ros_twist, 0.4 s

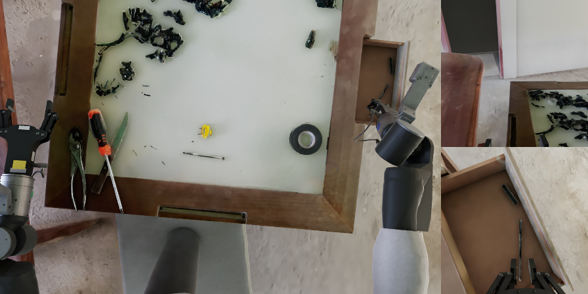R 422 -578 -7, 31 -29 -90, -58 -81 5, 16. L 472 216 188, 96 -14 -25, -14 -99 0, 70. Camera 379 -132 965, -3 -3 -100, -9 -100 3

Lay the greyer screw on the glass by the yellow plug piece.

right_twist: {linear: {x: 0.013, y: -0.010, z: -0.044}, angular: {x: 0.00, y: 0.00, z: 0.00}}
right_gripper: {position: 0.016}
left_twist: {linear: {x: 0.000, y: 0.000, z: 0.000}, angular: {x: 0.00, y: 0.00, z: 0.00}}
left_gripper: {position: 0.070}
